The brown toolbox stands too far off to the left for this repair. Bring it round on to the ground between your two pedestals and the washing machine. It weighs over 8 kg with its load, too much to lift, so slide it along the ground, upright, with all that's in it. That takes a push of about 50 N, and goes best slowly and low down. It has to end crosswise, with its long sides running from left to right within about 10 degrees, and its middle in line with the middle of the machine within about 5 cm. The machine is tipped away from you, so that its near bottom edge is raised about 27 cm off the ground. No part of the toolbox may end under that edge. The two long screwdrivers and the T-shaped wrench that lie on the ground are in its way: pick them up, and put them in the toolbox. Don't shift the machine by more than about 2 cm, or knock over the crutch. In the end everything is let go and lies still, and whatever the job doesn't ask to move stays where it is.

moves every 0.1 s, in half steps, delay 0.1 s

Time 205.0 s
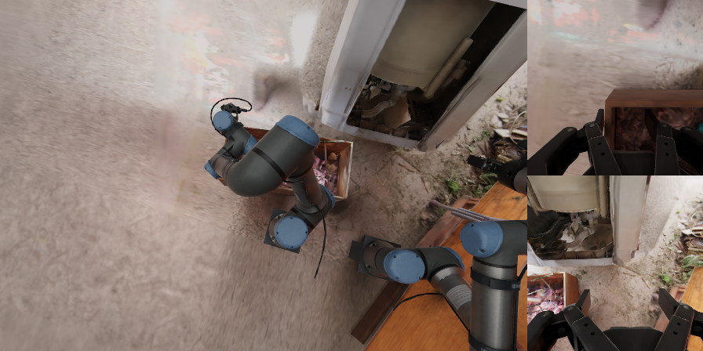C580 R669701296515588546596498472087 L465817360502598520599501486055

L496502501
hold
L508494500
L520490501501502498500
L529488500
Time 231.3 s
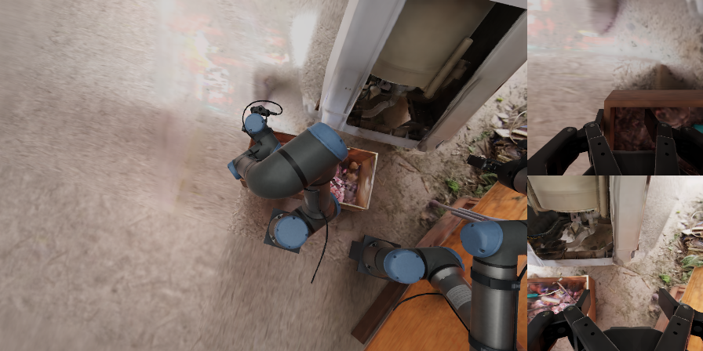C580 R669701296515588546596498472087 L496816357503598520598501479055

L488502505
L493502504
L511496499499502498500
L521492498499502496500
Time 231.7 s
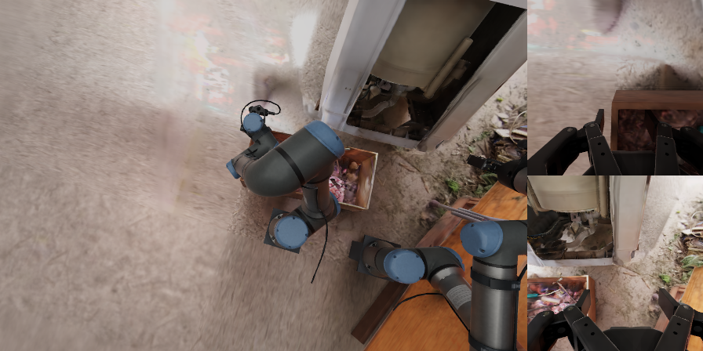C580 R669701296515588546596498472087 L494818358503598520598501479055

L529488493
L529490491
L528490489500502500500
L500500500500500500500
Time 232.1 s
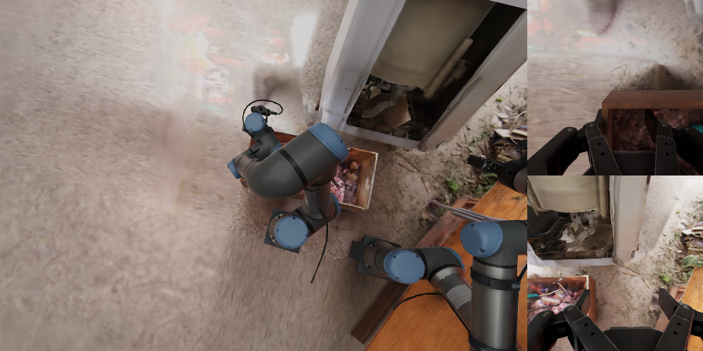C580 R669701296515588546596498472087 L496817357504598520598500478055

L500500500
L501500498
L495500503
L493500502
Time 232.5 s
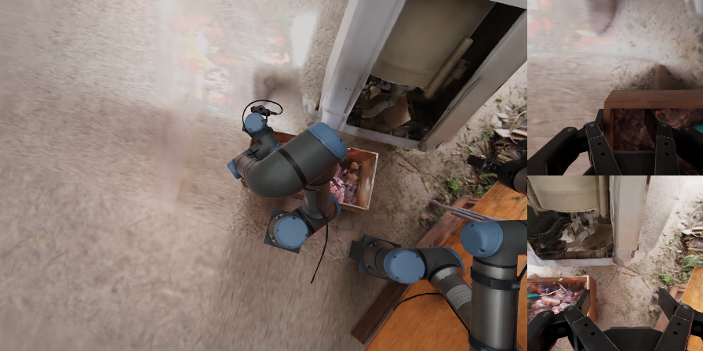C580 R669701296515588546596498472087 L496817357504598520598500478054

L511496497
L522494496500502500500
L532492490
L530490488
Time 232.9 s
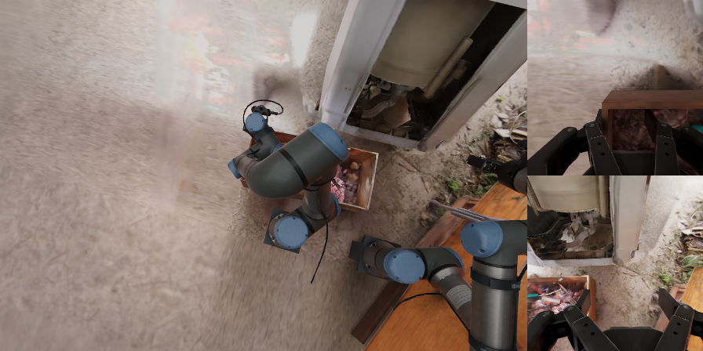C580 R669701296515588546596498472087 L497816357504598520598500478055

L500500500
L500500500
L486510505
L490506506
